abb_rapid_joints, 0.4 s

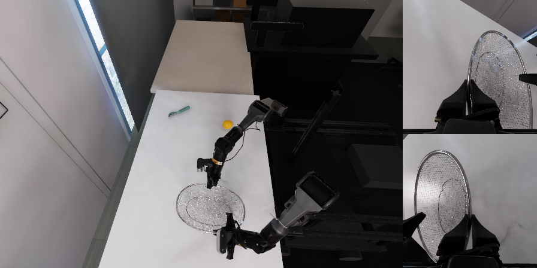R joints 53 140 -124 11 46 44, 370 191 73, 24 47 -85, 7 -88 -47, 7. L joints 39 98 -37 -80 40 93, 324 395 73, 67 -24 -70, 5 -93 37, 6. Camera 371 617 1001, 5 -62 -78, -100 -9 0
T_ROB_R: MoveAbsJ [52.7,140.2,-123.5,11.3,46.5,43.9], vmax, fine, tool0;
T_ROB_R: g_MoveTo 7.2;
T_ROB_L: MoveAbsJ [38.8,97.6,-37.0,-79.6,39.7,93.0], vmax, fine, tool0;
T_ROB_L: g_MoveTo 6.5;

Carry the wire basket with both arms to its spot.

T_ROB_R: MoveAbsJ [52.6,141.1,-123.0,12.6,45.3,45.4], vmax, fine, tool0;
T_ROB_R: g_MoveTo 1.3;
T_ROB_L: MoveAbsJ [38.3,98.9,-36.0,-81.5,37.8,93.6], vmax, fine, tool0;
T_ROB_L: g_MoveTo 0.4;
